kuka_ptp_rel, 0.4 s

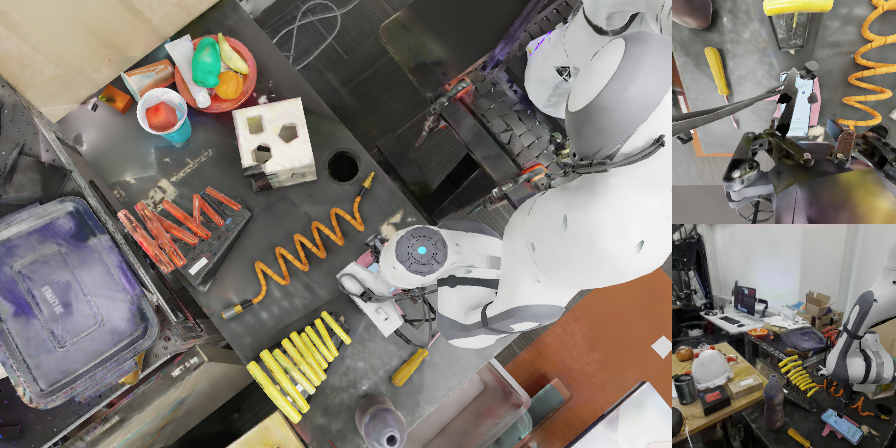R joints 34 47 -13 -129 67 171 136, 449 79 95, 4 0 -100, 2 -100 1, 84. Camera 584 72 1186, -10 -12 -99, -78 62 0

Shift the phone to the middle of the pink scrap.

PTP_REL {A1 -0.52, A2 0.02, A3 0.27, A4 -0.07, A5 -1.40, A6 0.00, A7 0.77}
